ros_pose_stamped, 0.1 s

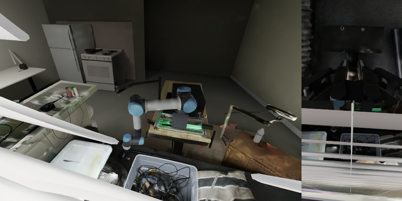R 297 -490 -276, 2 -14 -99, -99 17 -4, 20. Camera 1152 -27 990, -82 -20 -53, -23 97 0
pose: {position: {x: 0.2972, y: -0.4901, z: -0.2765}, orientation: {x: 0.643, y: -0.763, z: 0.059, w: 0.038}}
gripper: {position: 0.0204}

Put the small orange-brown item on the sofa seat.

pose: {position: {x: 0.2965, y: -0.4867, z: -0.2910}, orientation: {x: 0.642, y: -0.764, z: 0.057, w: 0.037}}
gripper: {position: 0.0000}
